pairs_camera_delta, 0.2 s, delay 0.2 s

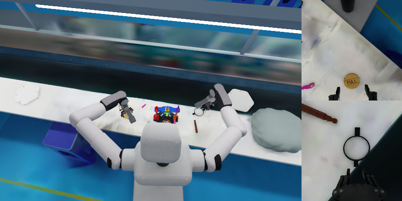R 470 58 1370, 2 48 88, -39 -81 45, 34. L -191 112 1332, 2 47 88, -87 45 -22, 70. Camera 1297, -2 -47 -88

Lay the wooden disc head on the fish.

R: position x=+0 y=+0 z=+0 grip=-1 | L: position x=-10 y=-6 z=+25 rotation rx=-0.1 ry=+0.4 rz=+0.5 grip=+1
